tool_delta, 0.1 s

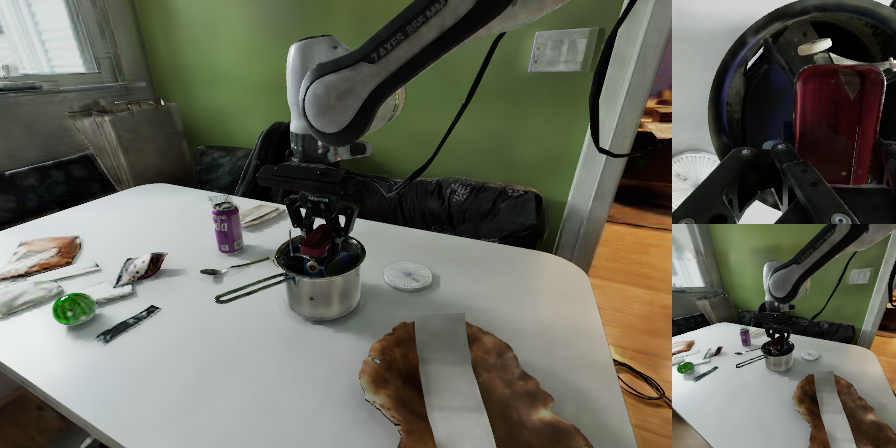R -33 316 569, 0 100 0, -91 0 41, 48. Camera 434, -1 43 90, 100 3 0

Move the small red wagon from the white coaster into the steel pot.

R499498499500500500468
